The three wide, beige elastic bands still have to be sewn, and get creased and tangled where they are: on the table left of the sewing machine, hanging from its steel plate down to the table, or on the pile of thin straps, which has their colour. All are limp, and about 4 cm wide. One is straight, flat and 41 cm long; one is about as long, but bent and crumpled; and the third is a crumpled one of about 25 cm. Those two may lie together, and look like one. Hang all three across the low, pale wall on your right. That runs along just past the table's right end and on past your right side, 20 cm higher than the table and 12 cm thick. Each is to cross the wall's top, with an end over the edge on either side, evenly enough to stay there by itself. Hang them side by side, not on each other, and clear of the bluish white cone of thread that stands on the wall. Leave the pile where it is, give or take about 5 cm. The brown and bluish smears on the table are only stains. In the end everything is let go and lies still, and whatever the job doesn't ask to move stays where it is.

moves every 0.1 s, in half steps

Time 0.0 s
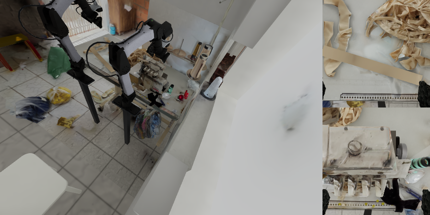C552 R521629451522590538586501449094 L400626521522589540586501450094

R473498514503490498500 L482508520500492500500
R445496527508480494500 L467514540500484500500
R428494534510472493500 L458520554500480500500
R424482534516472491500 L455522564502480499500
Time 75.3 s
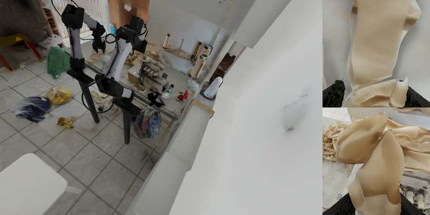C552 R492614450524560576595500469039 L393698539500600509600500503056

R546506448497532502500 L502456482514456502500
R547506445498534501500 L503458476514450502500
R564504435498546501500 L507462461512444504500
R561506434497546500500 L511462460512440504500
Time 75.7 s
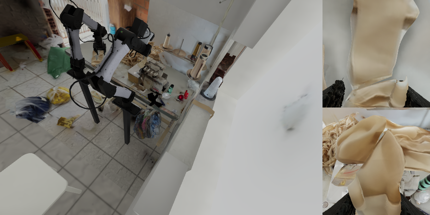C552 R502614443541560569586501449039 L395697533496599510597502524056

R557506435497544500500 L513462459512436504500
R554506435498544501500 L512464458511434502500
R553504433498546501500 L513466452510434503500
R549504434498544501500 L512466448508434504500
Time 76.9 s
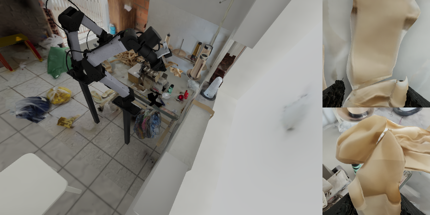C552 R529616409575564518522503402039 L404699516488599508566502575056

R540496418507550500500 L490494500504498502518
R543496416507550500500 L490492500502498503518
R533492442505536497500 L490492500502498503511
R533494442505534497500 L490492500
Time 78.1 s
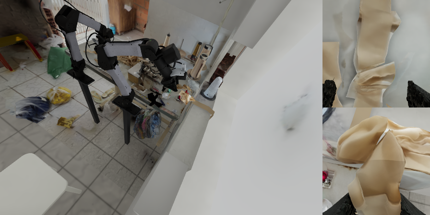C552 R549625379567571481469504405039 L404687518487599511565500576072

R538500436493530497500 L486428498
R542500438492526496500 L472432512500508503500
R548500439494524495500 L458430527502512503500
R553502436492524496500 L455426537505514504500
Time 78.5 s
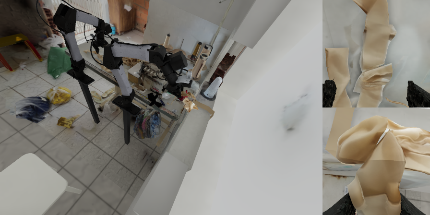C552 R556630372563573474460501408039 L400680520486598511565501576072

R558506440495520496500 L450428547510520503506
R560500443495518493500 L447434550510526503507
R563494443494518492500 L439436556511530505500
R546480455495516489500 L458446542510526503500
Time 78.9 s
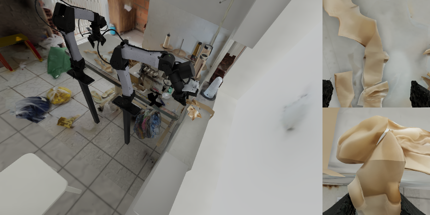C552 R564636366559576472456500410039 L391673528486598516570499572079

R543482457495514489500 L461448545510528503500
R542484456494514492500 L458446552510532503500
R551490451494512492500 L449440566512534504500
R541488461495512493500 L463452551510526503500
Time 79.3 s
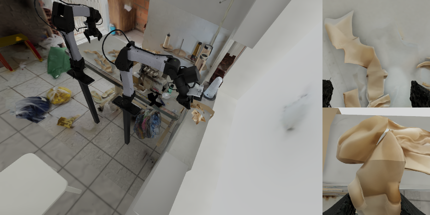C552 R571639362558576470454500411039 L383667535485596522577497564079

R538492461497510495500 L467460550507530503506
R541490461495510493500 L466464556507534503506
R551494454497508495500 L454456570510538503500
R538494463497508495500 L468464555507530500500
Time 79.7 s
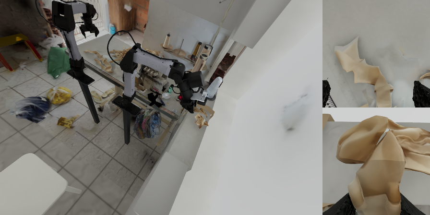C552 R577642358556577470452500412039 L375663542483595526583499556084

R536492465498506497500 L474462557509534499500
R536488467499506498500 L473460563509538499500
R543488464501504502500 L464454574512544499500
R540500467506504508500 L454450577513544501506
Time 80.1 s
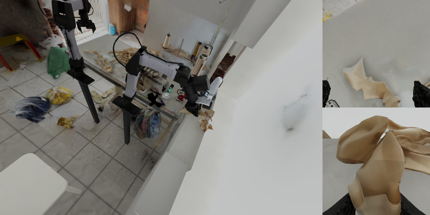C552 R584642353556577469451500413039 L367658549484594530590501544086

R529512472509502516500 L458452576512548499506
R518516480511502519500 L468456572512546499500
R505514487508502519500 L482466554509540499500
R495516493508502519500 L488472542508536497500
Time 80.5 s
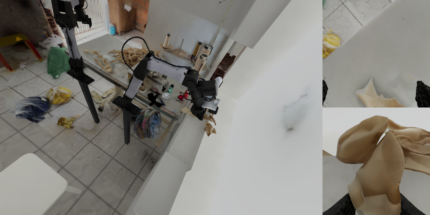C552 R589644350552581471450501413039 L360654558487593536595502530090

R489516495509502520500 L493472539507532495500
R489516495509502520500 L490472541507530495500
R489516495510502517500 L492474537507526495500
R485518496510502517500 L498478531507524495500
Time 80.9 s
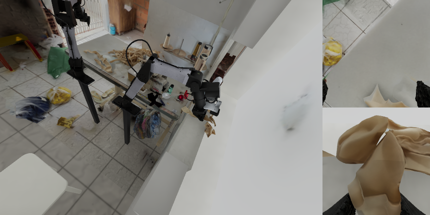C552 R590646350547584474450500413039 L356651562489592537598503521090

R485516496509502516500 L500480527507522495500
R487512495508502514500 L500478527508520494500
R488512496506502515500 L498478528508518494500
R488512496506502515500 L496480530507516493500
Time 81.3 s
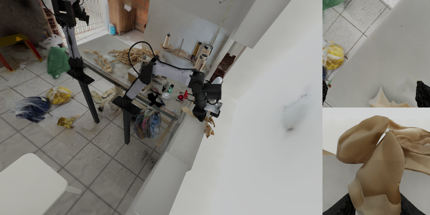C552 R590647350544587476450501413039 L355650564490592538599504516090

R488512496505502514500 L500480527507516493500
R483512497505502511500 L505484524507514493500
R483510497504502509500 L508486519507512493500
R485508496503502508500 L510486517507510493500
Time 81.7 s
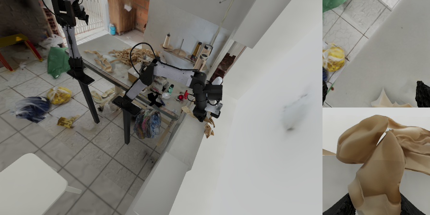C552 R590647350542588477450501413039 L354650565491592539599504513090

R486506498503502508500 L510486517507510493500
R486506498503502508500 L510486517507508493500
R488506496503502508500 L510486517507508493500
R493504497 L509488516507506493500
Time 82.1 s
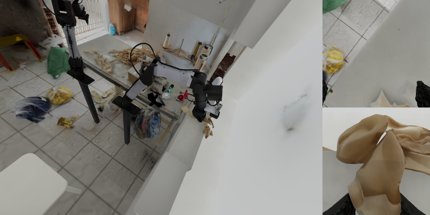C552 R589648349540589477450500414039 L355649566493591540599502511090

R497504500 L505494511504504495500
L502498506
L501498504
hold
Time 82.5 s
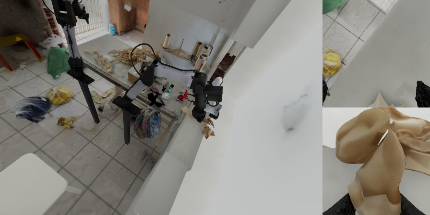C552 R588648349538590478450500414039 L355648567496591541600500510090

hold
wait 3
R495498503
R487498506
R481498511
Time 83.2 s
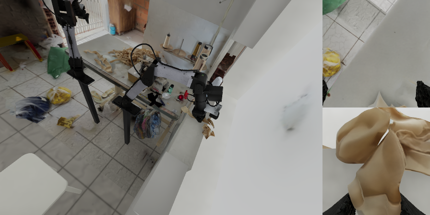C552 R588649349538590478450500414039 L355648567496591542600500509090

R474496516
R478492513499500498522
R479492512499500498522
R483492510499500498512
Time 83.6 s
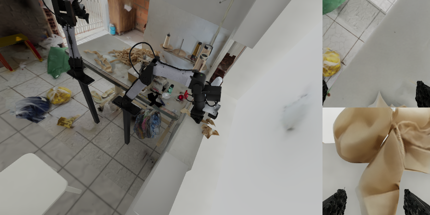C552 R587649350538590478450500414060 L355648567496591541600500509090

R485492510
R485492510
R484490509
R481456508497500495500
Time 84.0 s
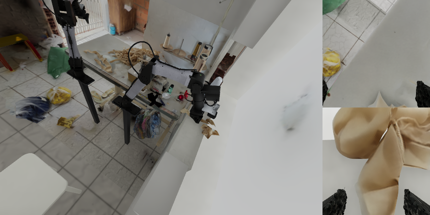C552 R586649350538590478449500414060 L355648567496591541600500509090

R483420510495500489500
R479388515491498484500
R478360518488498476500
R465372537487490475500
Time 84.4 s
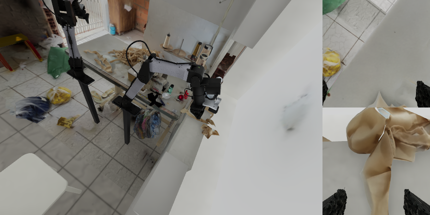C552 R584637352544587476450501413060 L355648567496591541600500509090

R453396555487484475500
R447424567488480479500
R454442570488474479500
R467446565487472475500
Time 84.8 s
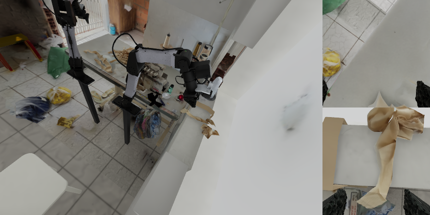C552 R572627362551583476457501410060 L355648567496591541600500509090

R472450564488470472500
R489454547490476475500
R489454550490474475500
R485458555491474477500
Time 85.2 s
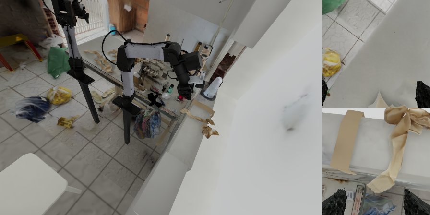C552 R565624371559578480466501406060 L355648567496591541600500509090

R473464568492470479500
R482460554493476480500
R480460555493476480500
R477468558493474483500
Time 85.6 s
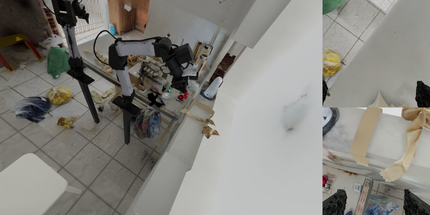C552 R558621380565575486477501403060 L355648567496591541600500509090

R466478570495470486500
R476474556495476486500
R472474557496474488500
R465482561497472490500
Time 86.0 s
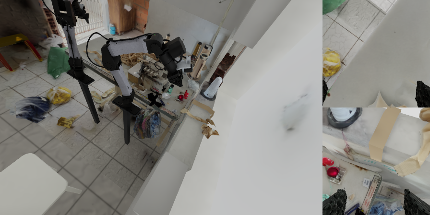C552 R552618389570571493488501401060 L355648567496591541600500509090

R455490571498468494500
R463490558498474494500
R462490557498472497500
R458496562498470497500
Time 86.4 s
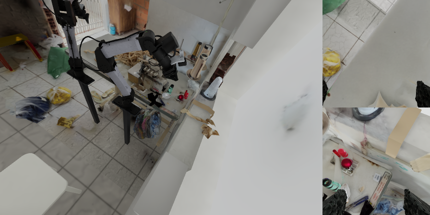C552 R545617399572570502502501400060 L355648567496591541600500509090

R450500572497464500500
R460498555499472498500
R460494551499470498500
R457498557499466498500
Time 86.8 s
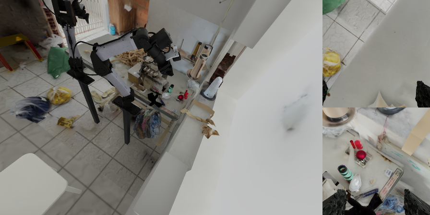C552 R538617408571569513517501401060 L355648567496591541600500509090

R453500565497462500500
R445498568499460498500
R443496568498458497500
R453498555499464498500
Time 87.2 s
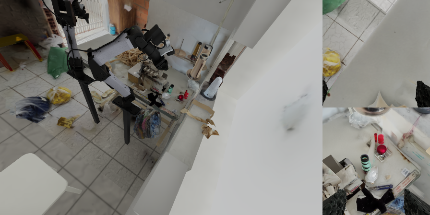C552 R529617419566569528538501408060 L355648567496591541600500509090

R454498552499464498500
R452500556499460498500
R460498551499464498500
R455498554498462497500
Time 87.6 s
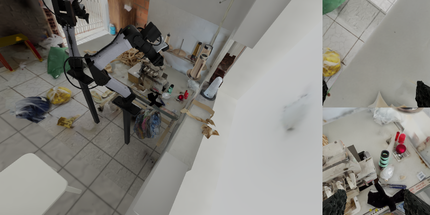C552 R521618427559570540555502416060 L355648567496591541600500509090

R452496556499458496500
R460496548499466496500
R461496545499466496500
R455496551499462496500
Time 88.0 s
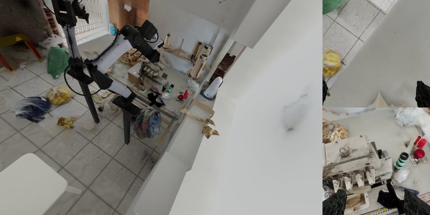C552 R513618436550570552571502429060 L355648567496591541600500509090

R462498544499468496500
R460498548499466496500
R457496553502464496500
R463494548502468496500
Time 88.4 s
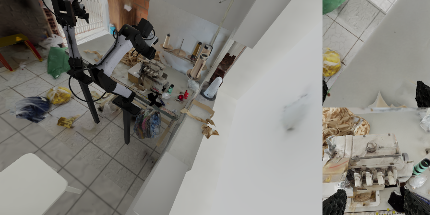C552 R504619443538570560584502446060 L355648567496591541600500509090

R461494552504468495500
R457492560504466495500
R461492559505468494500
R461492567505468494500
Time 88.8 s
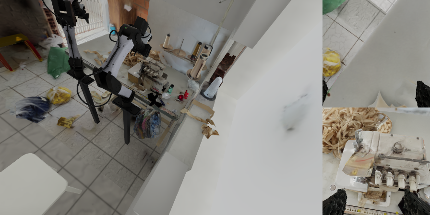C552 R495620448525571566593502463060 L355648567496591541600500509090

R460492572505468494500
R460492572505468494500
R458494576507468493500
R454496577507468493500
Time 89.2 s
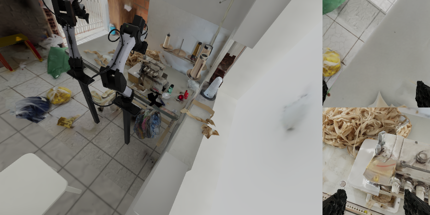C552 R487622456513573567598502480060 L355648567496591541600500509090

R448494576509466491500
R445498578506466491500
R443502579506466491500
R437504581506466491500
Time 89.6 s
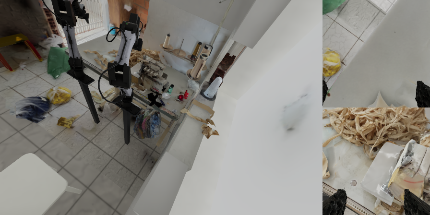C552 R477625465501575566600501498060 L355648567496591541600500509090

R436508579507466490500
R434510576507466490500
R433514575506466488500
R453506562507476490500
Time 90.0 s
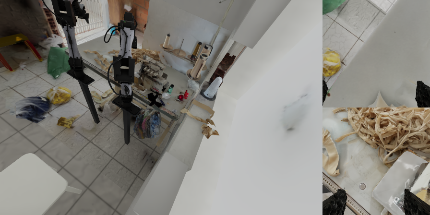C552 R466629473491577563599498516060 L355648567496591541600500509090

R451510562506476491500
R446514563506474491500
R433522567505470489500
R447514560506476491500
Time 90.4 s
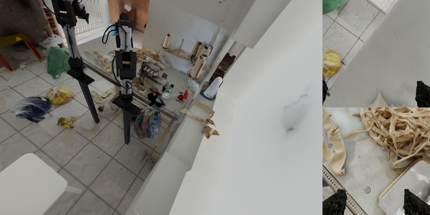C552 R458635478486580558596496528060 L355648567496591541600500509090

R447514560506476491500
R443516562507476493500
R431522569504472492500
R443512562508476494500
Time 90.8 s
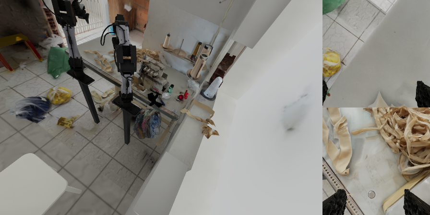C552 R450642483484584552592494539060 L355648567496591541600500509090

R445510564509478496500
R440510564508478497500
R429520570505474497500
R438516561506478498500
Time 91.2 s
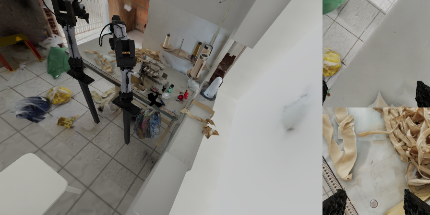C552 R443649489482586547588493547060 L355648567496591541600500510090

R440524557504478499505
R438524558503478500505
R429534565501474502500
R437528557501478502500
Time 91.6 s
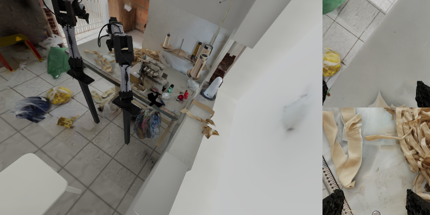C552 R436656494480589541584493555064 L355648567496591541600500510090

R437532552501478502500
R433532555501478502500
R426538562501476502500
R437536552501478502500
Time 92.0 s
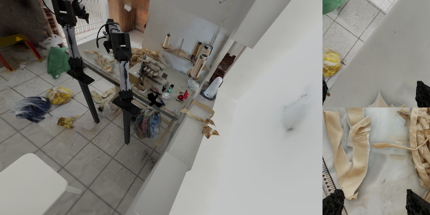C552 R429663500478591535579495561064 L355648567496591541600500510090

R439540548498478501500
R435540551498478501500
R429546555496478501500
R440548540494480499500
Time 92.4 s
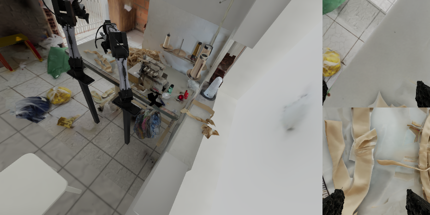C552 R421669507476592532574496567064 L355648567496591541600500510090

R448548527492482499506
R458542520492482499506
R459536522492484499500
R463536517492484499500
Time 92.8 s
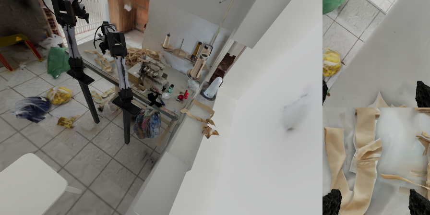C552 R416674511476593528571497571070 L355648567496591541600500510090

R467536509490486497500
R471534504492488499500
R473530504492488499500
R475530506493488497500
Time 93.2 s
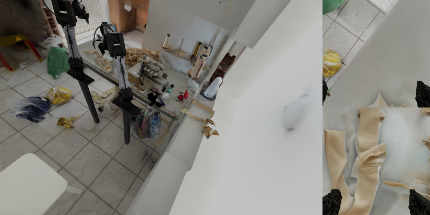C552 R414677512476594526569498572070 L355648567496591541600500510090

R474530508494488499500
R475534506492488499500
R477530502492490499500
R480526499494492499500
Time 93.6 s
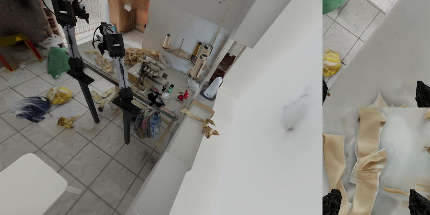C552 R412679514476594524568498574070 L355648567496591541600500510090

R484522494494492499500
R485520496494492499500
R488520496496492501500
R488520496496492501500
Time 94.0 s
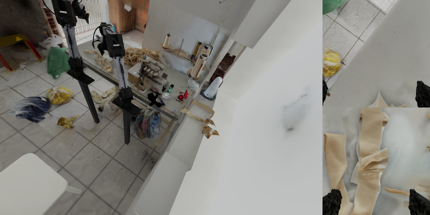C552 R412679513476594523567499574070 L355648567496591541600500510090

R489518498497494500500
R490514500
R493506500
hold
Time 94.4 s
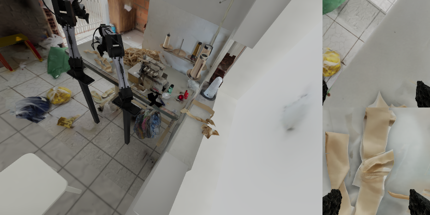C552 R410682513476595521565500576070 L355648567496591541600500510090

R501494502
R501496502
R503496500
R503496500
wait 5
R495522506
R488548511500498500500
R489548513
R486566515
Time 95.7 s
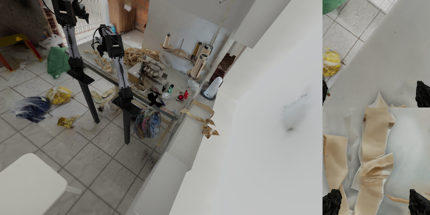C552 R409684514475595521565500576070 L355648567496591541600500510090

R483574514
R484564512
R483560510
R483554507
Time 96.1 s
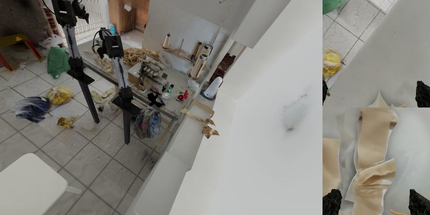C552 R408690516476595521565500576070 L355648567496591541600500510090

R481552508
R485554506
R487554506
R491544504
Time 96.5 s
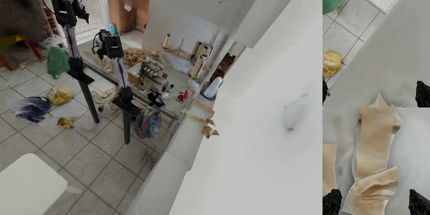C552 R407693517475595521564500577070 L355648567496591541600500510090

R491542504
R490542503
R488546504
R490546503
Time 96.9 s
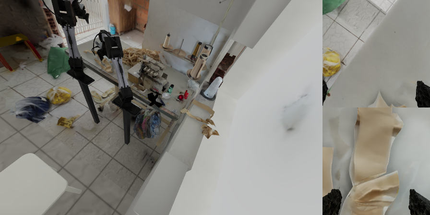C552 R406695517475594521564499577070 L355648567496591541600500510090

R491542501
R493534500
R493528500500500500495
R493528500498500501495
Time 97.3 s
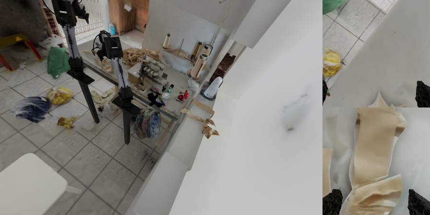C552 R406697517475594521564499577067 L355648567496591541600500510090

R493528500498500501491
R494526499497500500491
R498520497497500500491
R500516497499500498491
